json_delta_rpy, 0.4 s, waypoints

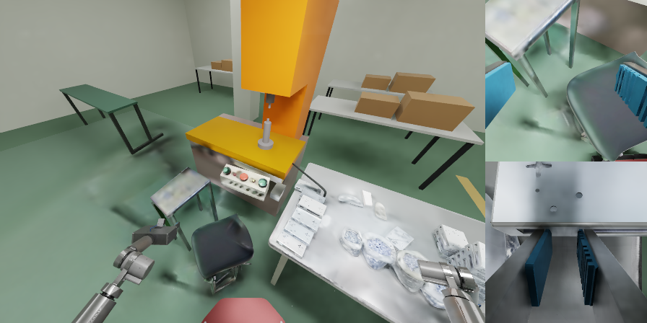R 110 -773 72, -25 -48 -84, -88 47 -1, 19. L 455 369 119, 73 -1 -68, -3 -100 -1, 74. Base. Head 0 39. Camera 56 2 857, 77 0 -63, 0 -100 0

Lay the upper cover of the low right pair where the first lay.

{"right": {"position": {"x": -2.7, "y": 20.5, "z": 25.6}, "rotation": {"roll": 0.2, "pitch": 0.4, "yaw": 0.7}, "grip": 0.00}, "left": {"position": {"x": 0.0, "y": -0.1, "z": 0.0}}, "base": {"forward": -0.1, "left": 0.0, "turn_left": 0.0}}
